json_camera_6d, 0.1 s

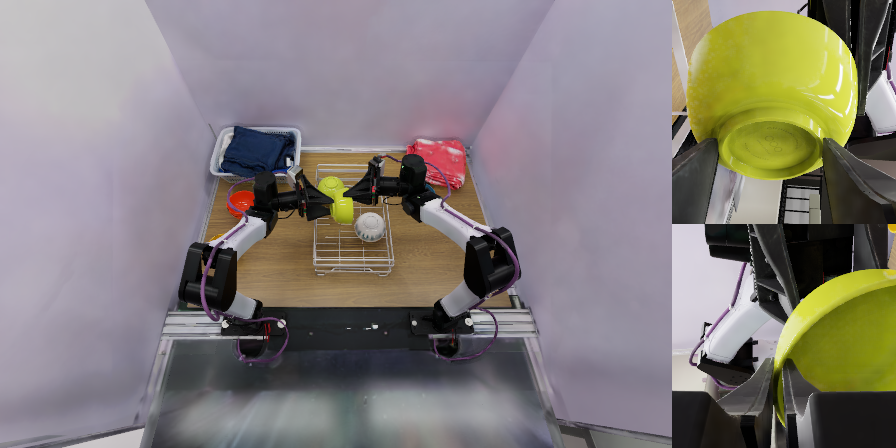R 33 -88 804, -99 -7 11, 6 53 85, 5. L -23 -58 840, 96 -17 22, 11 -50 -86, 58. Camera 952, 1 -49 -87
{"right": {"position": [0.033, -0.088, 0.804], "rotation": [0.121, -0.848, 0.516, 0.058, 0.525, 0.849], "gripper": 0.005}, "left": {"position": [-0.023, -0.058, 0.840], "rotation": [-0.252, -0.852, 0.459, 0.109, -0.496, -0.861], "gripper": 0.058}}

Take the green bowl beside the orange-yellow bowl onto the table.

{"right": {"position": [0.035, -0.085, 0.802], "rotation": [0.120, -0.858, 0.499, 0.058, 0.508, 0.860], "gripper": 0.000}, "left": {"position": [-0.023, -0.058, 0.840], "rotation": [-0.251, -0.850, 0.463, 0.111, -0.501, -0.858], "gripper": 0.017}}
